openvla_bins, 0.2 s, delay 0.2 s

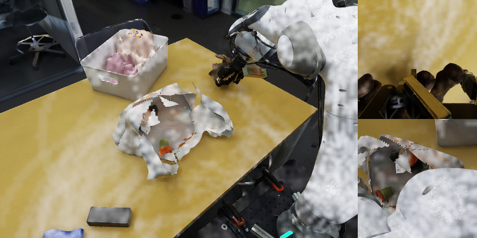R 208 -175 1124, -49 54 69, -81 2 -59, 63. Camera 746, 0 -70 -71

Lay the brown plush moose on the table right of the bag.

128 130 131 128 128 128 70
